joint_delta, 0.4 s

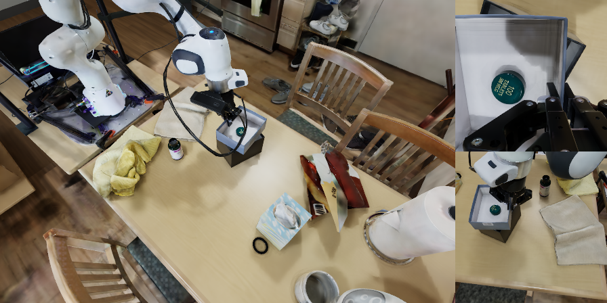R joints 14 15 3 -122 -5 147 -71, 593 168 139, 16 0 -99, -99 -3 -16, 10. Camera 956 -307 836, -34 44 -83, 79 61 0

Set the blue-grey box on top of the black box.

R498501500500499500500526
